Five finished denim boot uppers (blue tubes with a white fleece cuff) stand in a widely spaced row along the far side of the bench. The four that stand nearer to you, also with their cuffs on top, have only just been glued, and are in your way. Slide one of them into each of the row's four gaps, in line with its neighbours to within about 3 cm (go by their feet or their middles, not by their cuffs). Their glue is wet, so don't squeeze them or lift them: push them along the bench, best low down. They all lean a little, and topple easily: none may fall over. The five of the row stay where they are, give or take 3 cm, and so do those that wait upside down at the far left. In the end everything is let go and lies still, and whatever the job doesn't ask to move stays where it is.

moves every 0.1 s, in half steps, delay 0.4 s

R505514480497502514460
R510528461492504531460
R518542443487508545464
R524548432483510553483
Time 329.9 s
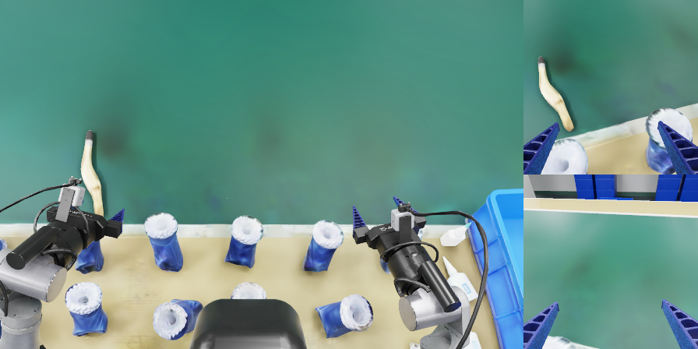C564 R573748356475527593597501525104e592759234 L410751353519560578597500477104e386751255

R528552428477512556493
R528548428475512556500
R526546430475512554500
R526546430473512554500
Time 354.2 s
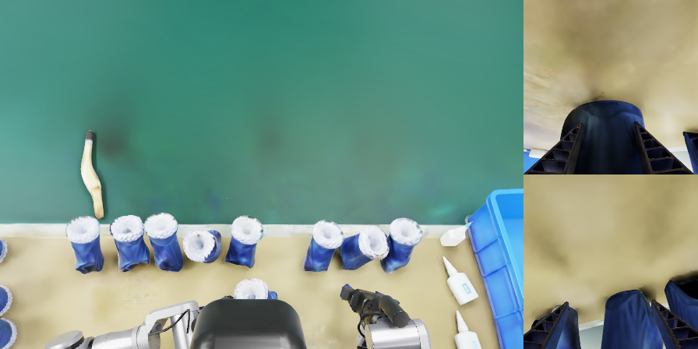C564 R575810317497588547403486520083e581760215 L504814302545585528434511574054e408765263

L532504538500470494500
L533500552499472488500
L526500563499478488500
L524498567499486488500
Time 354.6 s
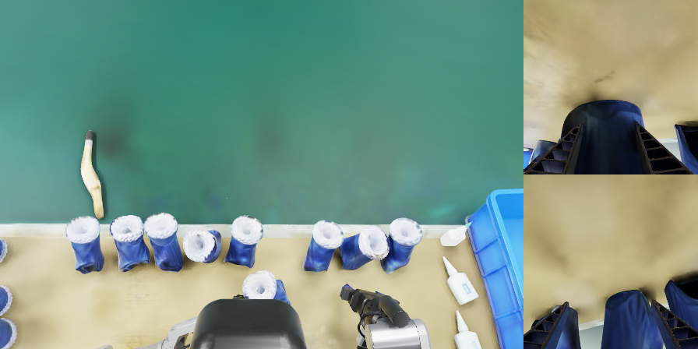C564 R575810317497588547403486520083e581760215 L510814308537583541418509557054e422772258

L513498545500492492500
L511498541500494494500
L515500545498494492500
L513498547500494492500
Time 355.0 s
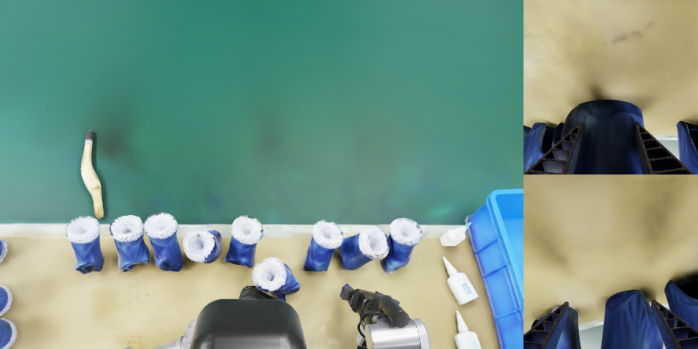C564 R575810317497588547403486520083e581760215 L517814319538580546412517544054e431774259

L506498528e500492526
L505498522e498492526
L507500524500500498500
L505500524
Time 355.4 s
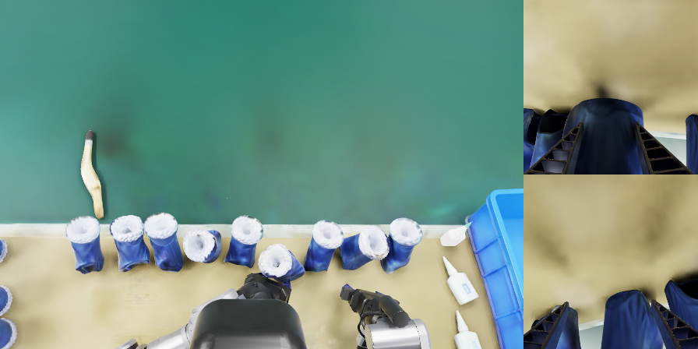C564 R575810317497588547403486520083e581760215 L520814328540578547411521540054e433773263

L503498520500498496500
L505498516
L503498514
L503498514
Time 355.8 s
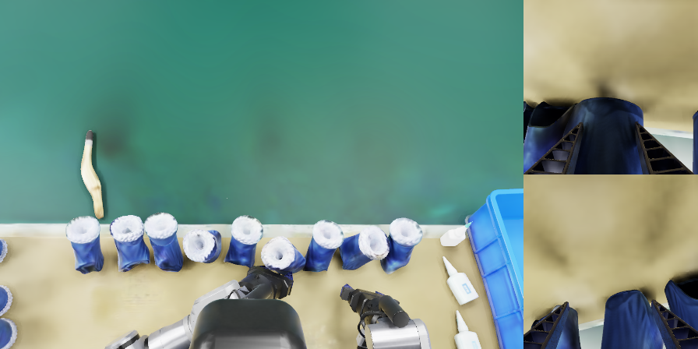C564 R575810317497588547403486520083e581760215 L521814331541578547411523540054e434772266

L503498514500498498500
L503498512e497494514
L503500510e495494514
L500500506
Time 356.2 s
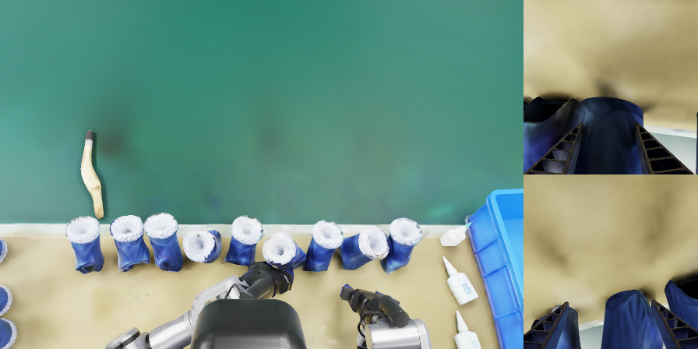C564 R575810317497588547403486520083e581760215 L522813334542578547411524539054e435771268

hold
hold
hold
L490498473500500498512
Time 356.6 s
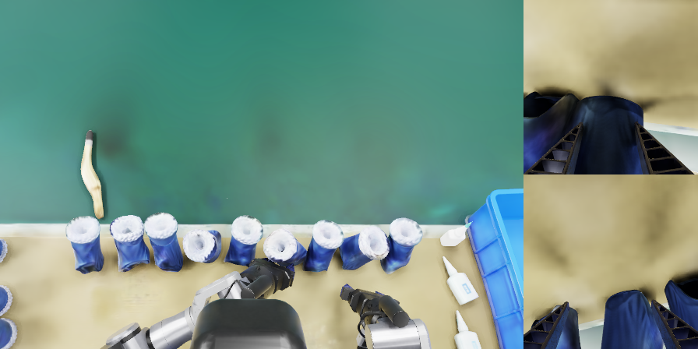C564 R575810317497588547403486520083e581760215 L522813336542577548411525538054e435770270

L483496445500500498512
L481494423500504496524
L481488417501510490519
L488486431500508492510e472514432
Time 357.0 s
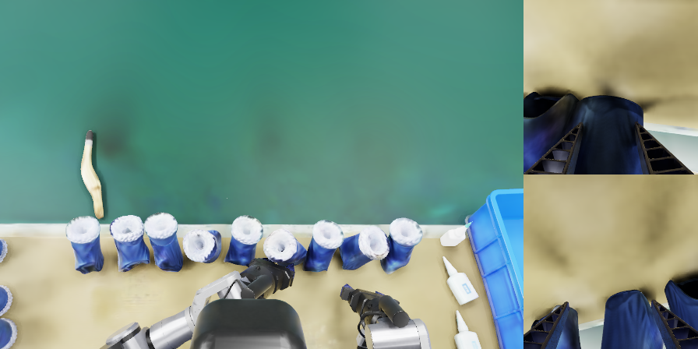C564 R575810317497588547403486520083e581760215 L521813335542577548411525538059e432771268

L497484446e498514440
L500488474
L501498492
hold
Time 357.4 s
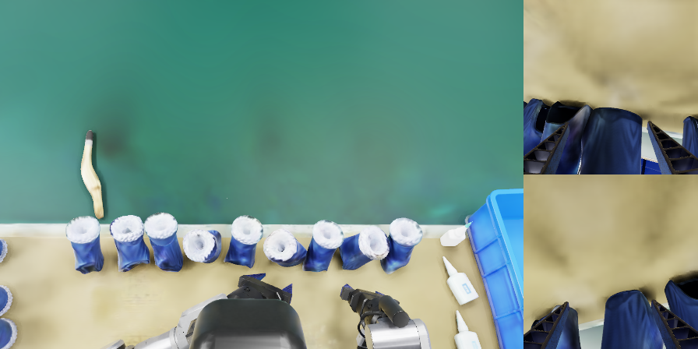C564 R575810317497588547403486520083e581760215 L518811320547575546414528543083e426773259

hold
hold
hold
hold
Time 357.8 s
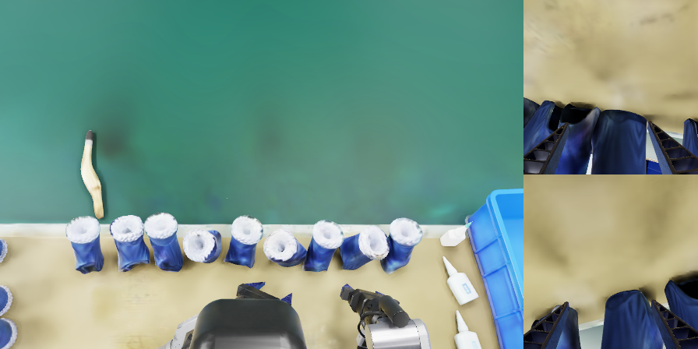C564 R575810317497588547403486520083e581760215 L518810316548575546414529542083e426774254

hold
hold
hold
hold
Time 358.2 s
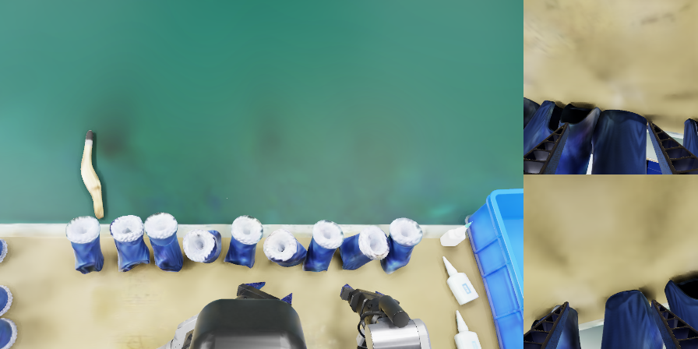C564 R575810317497588547403486520083e581760215 L518810316548575546414529542083e426774254

hold
hold
hold
hold
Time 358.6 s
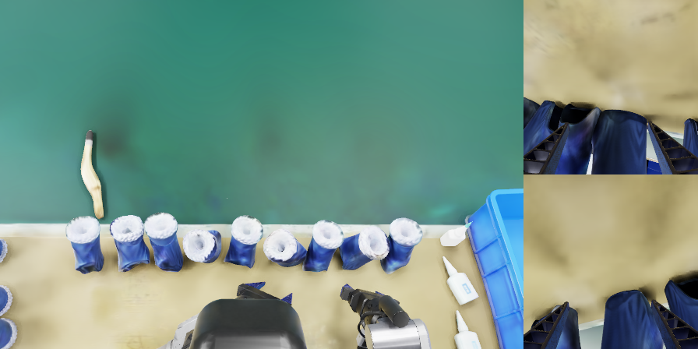C564 R575810317497588547403486520083e581760215 L518810316548575546414529542083e426774254

done
